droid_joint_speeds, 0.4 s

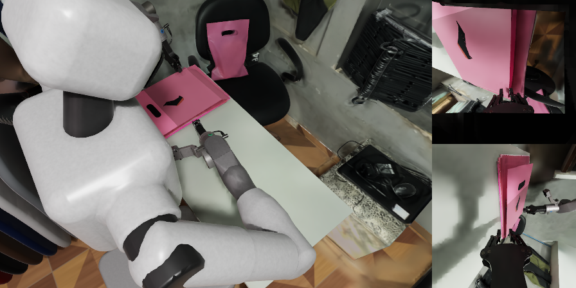R joints 47 19 -92 -96 -53 4 21, 306 210 71, 22 82 -53, -6 56 83, 24. L joints -81 62 130 -36 88 -45 59, 416 534 54, 21 -43 -88, -8 89 -45, 19. Camera 5 -344 869, 32 47 -82, 82 -57 0

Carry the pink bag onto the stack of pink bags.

[0.12, 0.48, 0.10, -0.46, 0.12, -0.10, 0.06, 0.59, -0.34, 0.03, 0.03, -0.12, 0.15, -0.26, 0.00, 0.59]
